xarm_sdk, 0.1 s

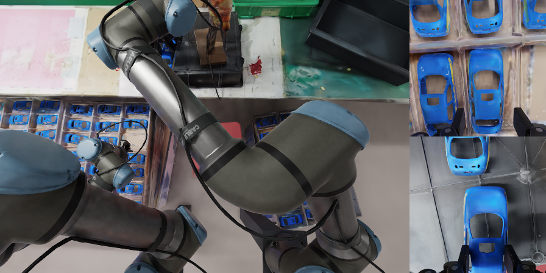R 708 210 147, 0 0 -100, -11 -99 0, 41. L 354 437 -152, 0 0 -100, 100 -7 0, 56. Camera 292 58 758, 18 2 -98, 1 -100 -2
right.set_servo_cartesian([707.7, 209.7, 146.8, 179.9, 0.1, -6.2])
right.set_gripper_position(395)
left.set_servo_cartesian([354.4, 437.0, -152.2, -179.9, -0.1, 85.9])
left.set_gripper_position(544)

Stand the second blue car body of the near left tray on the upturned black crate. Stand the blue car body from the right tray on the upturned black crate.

right.set_servo_cartesian([707.8, 209.8, 142.2, 179.9, 0.1, -6.2])
right.set_gripper_position(62)
left.set_servo_cartesian([353.5, 437.9, -166.2, -179.9, -0.2, 85.9])
